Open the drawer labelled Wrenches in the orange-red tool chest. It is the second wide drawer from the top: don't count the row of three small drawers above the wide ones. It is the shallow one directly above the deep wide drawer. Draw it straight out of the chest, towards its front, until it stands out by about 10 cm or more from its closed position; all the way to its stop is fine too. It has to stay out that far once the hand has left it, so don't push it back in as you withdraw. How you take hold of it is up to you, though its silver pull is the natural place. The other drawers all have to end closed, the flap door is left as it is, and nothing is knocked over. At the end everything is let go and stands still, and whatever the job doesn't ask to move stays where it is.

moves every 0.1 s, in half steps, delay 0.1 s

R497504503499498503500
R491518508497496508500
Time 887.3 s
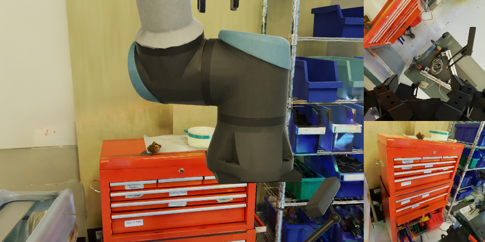C513 R524481475500600498580499440085

R478538520494492518500
R464562533492486527500
R447588544490480542500
R431612553488476553500
R418632562489474566500
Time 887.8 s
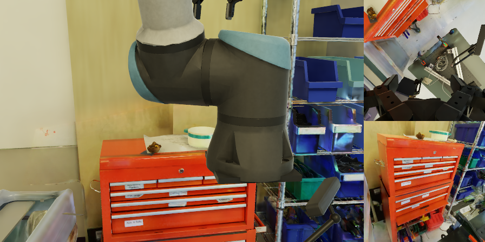C513 R519489480487599494584508446085

R404646565489472576500
R392654568494474587500
R387658570498478597500
R382656570505484602500
R383652572511494606500
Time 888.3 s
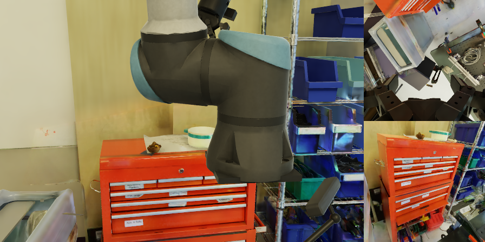C513 R503511490448584486580542457085

R387646572517504606500
R398638572523516605500
R412632573528528601500
R429626572530540596500
R448622570533550588500
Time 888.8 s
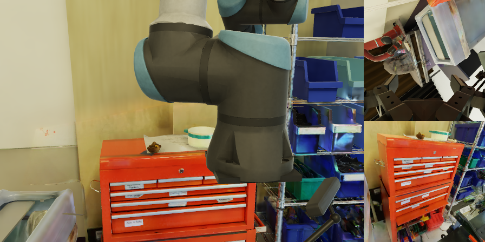C513 R489530500414550494548579461085

R466618567533560577500
R486618563530570565500
R504618555527576554500
R519618544524578542500
R529616533520578531500
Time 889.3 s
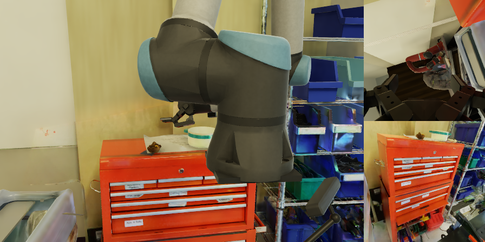C513 R484550512406508532498596470085

R537612521514576522500
R542606510510572513500
R543596503505564507500
R540584496502556504500
R534570492498544501500
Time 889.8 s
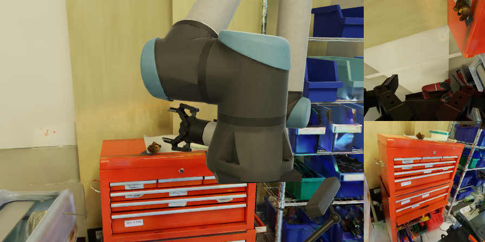C513 R489565515423496564480596482085

R525552492498532501500
R517534493498520501500
R508520494498512501500
R505512496498506501500
R500506496
